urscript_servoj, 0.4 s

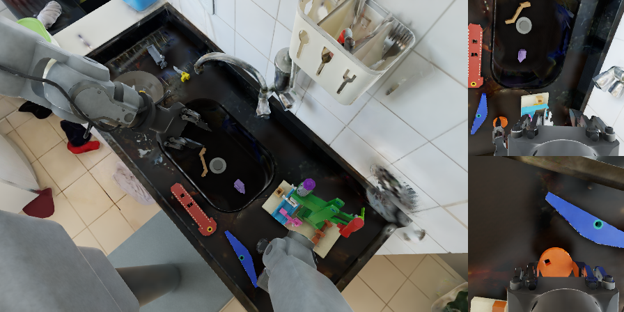R joints 61 67 -141 111 -29 15 -13, 388 -221 181, 7 4 -100, -27 96 2, 54. L joints -93 -46 118 -131 95 -31 -6, 423 84 476, 47 -34 -82, 88 21 42, 40. Camera 293 -157 1080, 23 25 -94, 73 -68 0
servoj([1.0615, 1.1627, -2.4624, 1.9375, -0.5111, 0.2615, -0.2228]) # right
rq_move(101) # right
servoj([-1.6155, -0.7972, 2.0557, -2.2928, 1.6660, -0.5479, -0.1018]) # left
rq_move(140) # left

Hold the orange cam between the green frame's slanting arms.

servoj([1.0422, 1.1598, -2.4639, 1.9357, -0.5170, 0.2461, -0.2232]) # right
rq_move(218) # right
rq_move(139) # left
